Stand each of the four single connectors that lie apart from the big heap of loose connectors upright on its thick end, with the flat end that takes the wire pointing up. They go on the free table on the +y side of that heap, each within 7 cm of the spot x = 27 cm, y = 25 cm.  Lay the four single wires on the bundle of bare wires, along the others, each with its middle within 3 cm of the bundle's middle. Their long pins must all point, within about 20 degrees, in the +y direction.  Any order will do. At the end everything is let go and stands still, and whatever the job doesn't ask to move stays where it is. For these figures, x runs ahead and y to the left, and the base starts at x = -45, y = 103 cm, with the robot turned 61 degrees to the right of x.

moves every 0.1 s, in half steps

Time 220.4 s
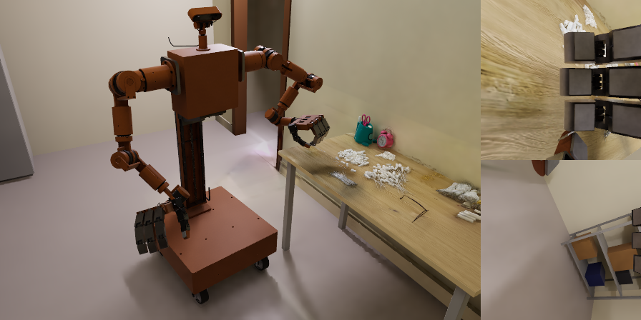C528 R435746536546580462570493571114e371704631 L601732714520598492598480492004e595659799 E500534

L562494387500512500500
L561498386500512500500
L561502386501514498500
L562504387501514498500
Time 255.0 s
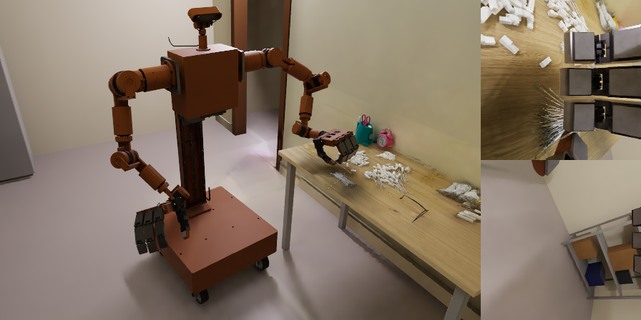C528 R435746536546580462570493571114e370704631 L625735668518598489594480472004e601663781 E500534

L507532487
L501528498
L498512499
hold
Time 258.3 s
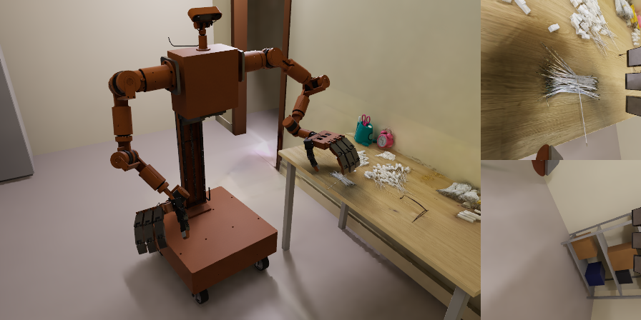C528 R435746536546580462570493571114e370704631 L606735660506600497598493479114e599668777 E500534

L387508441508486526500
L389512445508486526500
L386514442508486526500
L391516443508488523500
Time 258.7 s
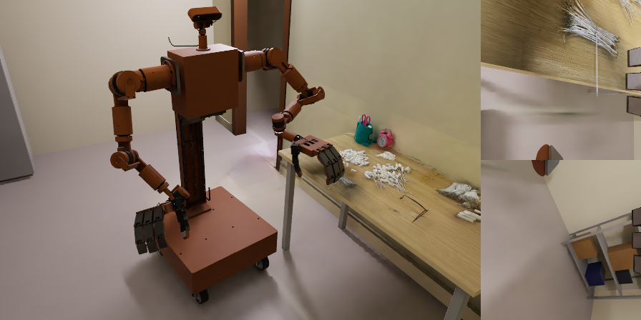C528 R435746536546580462570493571114e370704631 L582738648489599503599512489114e590681764 E500534

L397516445506488522500e443550419
L416514456506490519500e450538429
L434512465507492515500
L455508477503494510500
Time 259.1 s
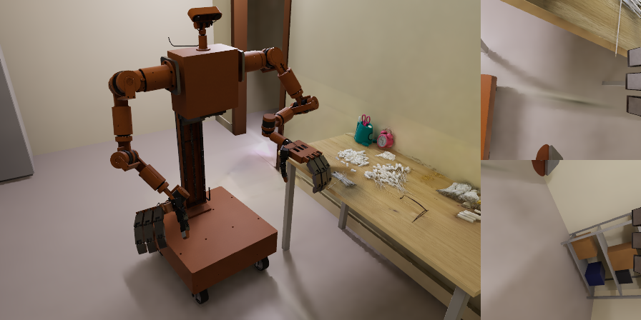C528 R435746536546580462570493571114e370704631 L566740639476597506597524496114e580688752 E500534

L473504486501496506500
L487502493
hold
hold
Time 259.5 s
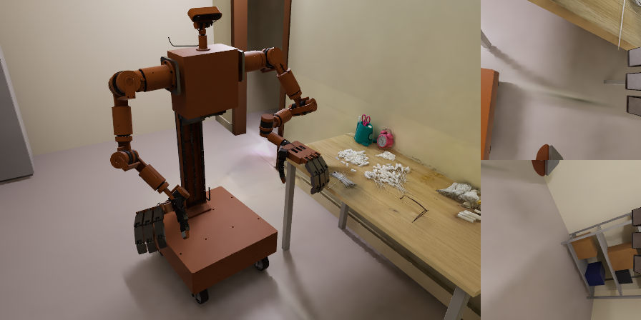C528 R435746536546580462570493571114e370704631 L564740638475597506597525497114e578690750 E500534

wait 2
L502512501
L503524502
L505532504
L503536502503500500500
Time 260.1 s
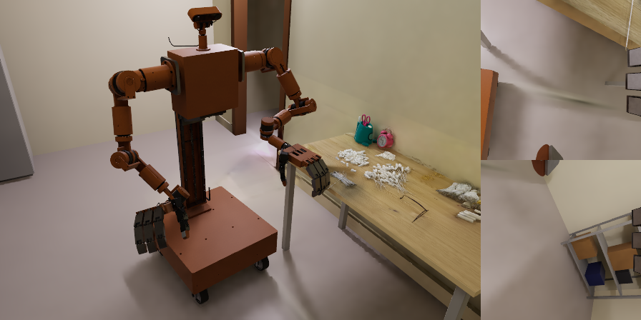C528 R435746536546580462570493571114e370704631 L565745638475597506597525499114e577690750 E500534

L508522506
L512506511
L515496513
L515492513
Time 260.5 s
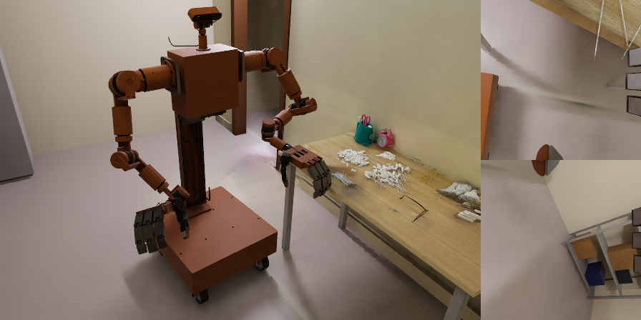C528 R435746536546580462570493571114e370704631 L568747640475597507597525499114e578690752 E500534

L515492513
L515492513
L515492511
L513492509
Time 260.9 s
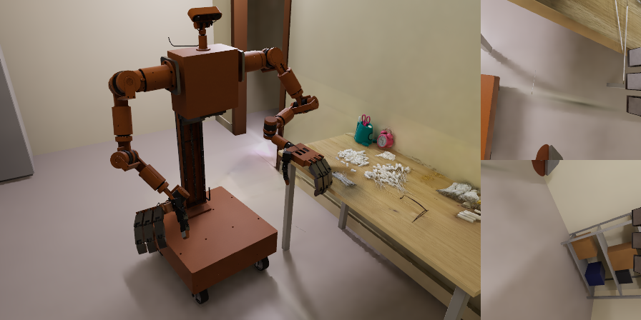C528 R434746536546580462570493571114e370704631 L569745642474596507597526498114e581688754 E500534

L508496506
L503498502
hold
hold
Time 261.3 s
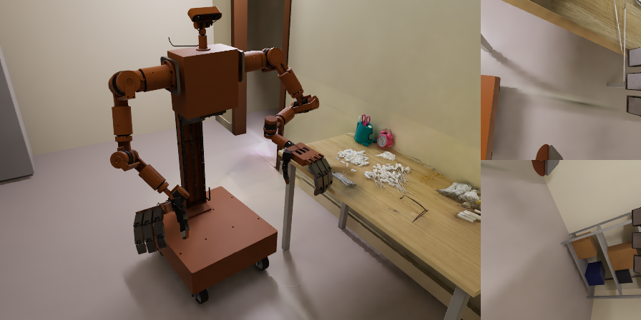C528 R434746536546580461570493571114e370704632 L569745643474596507597526497114e582688754 E500534

hold
L503498500
L504494498
L507488497
L508484496
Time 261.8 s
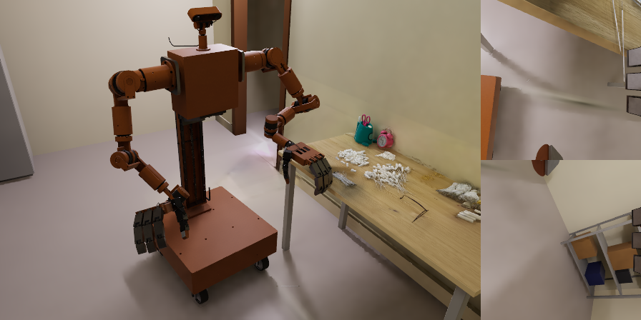C528 R434746536546580461571493571114e370704632 L570744643474596508597526498114e583687754 E500534

L511478498
L513470499
L519456504
L526448509
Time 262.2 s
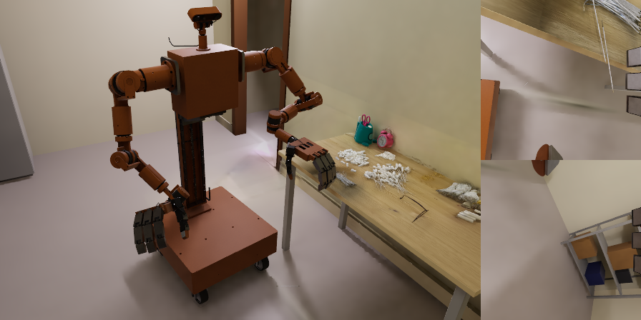C528 R434746537546580461571493571114e370704632 L574736643475596508597525498114e587684755 E500534

L521458508e538468498
L514472505e530472492
L506488502
L501496498
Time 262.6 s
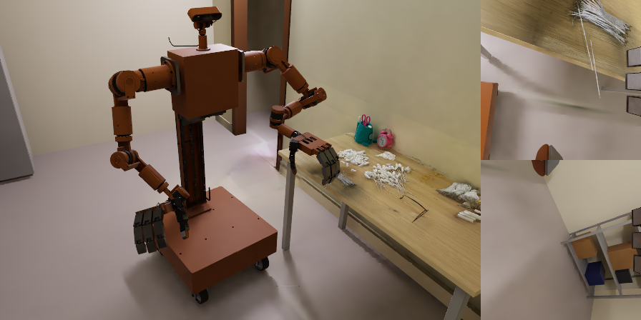C528 R434746536546580461571493571114e370704632 L577731644475597507597525498114e592680754 E500534

hold
hold
hold
L508496499496494502460
L516494499492488504460
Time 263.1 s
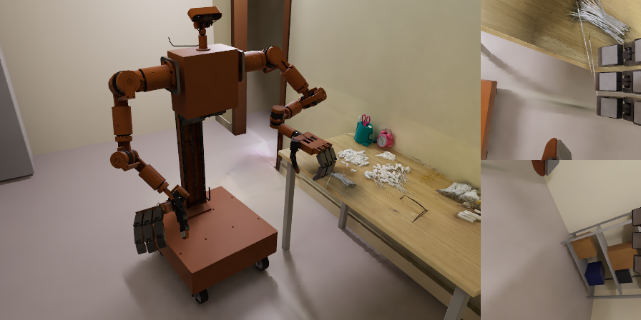C528 R434746536546580461571493571114e370704632 L578730644474596505597526500071e591680754 E500534

L537488497485476507500
L552482496479464512494
L557482496479462512500e484512484
L552482496477464511500e486510478
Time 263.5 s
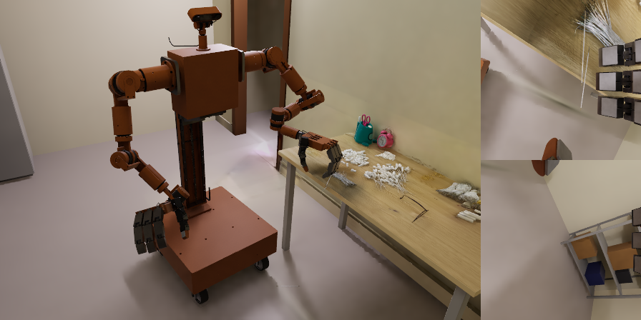C528 R434746536546580461571493571114e370704632 L588727643467593483592536519069e588683753 E500534

L537500497484474508500
L521518498492484504500
L508522499496494502500
L500524500
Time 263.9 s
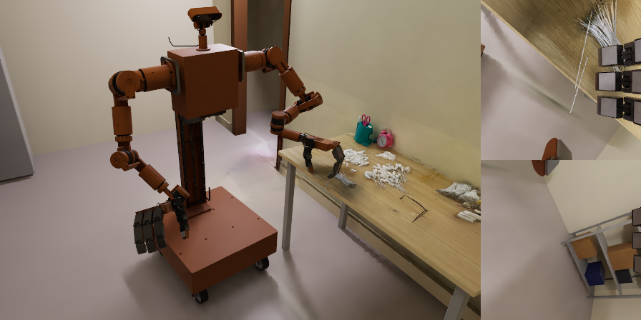C528 R434746536546580461570493571114e370704632 L593730642467591474588540526069e585685751 E500534

L500512500
hold
hold
hold
L500506500
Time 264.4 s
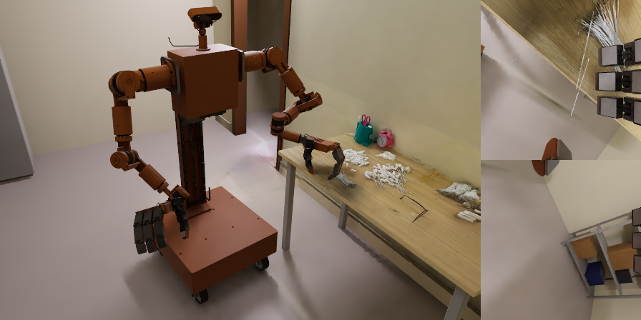C528 R434746536546580461570493571114e370704632 L593731642467591474588540526069e585685752 E500534

L498514499
L497520500
L497522500503500500500
L497518500
